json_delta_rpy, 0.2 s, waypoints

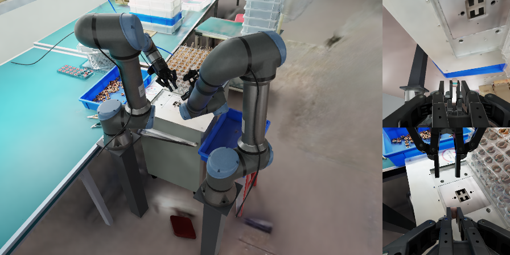R 354 110 124, 15 68 -72, 97 -22 0, 12. L 361 183 151, -15 -69 -71, 98 -21 0, 30. Camera -547 -486 962, 61 37 -70, 52 -85 0

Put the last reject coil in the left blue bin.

{"right": {"position": {"x": -6.3, "y": 10.3, "z": 1.7}, "rotation": {"roll": 0.4, "pitch": -0.2, "yaw": 1.0}, "grip": 0.00}, "left": {"position": {"x": -0.9, "y": -2.6, "z": -2.3}, "rotation": {"roll": -0.1, "pitch": 0.1, "yaw": 0.1}}}
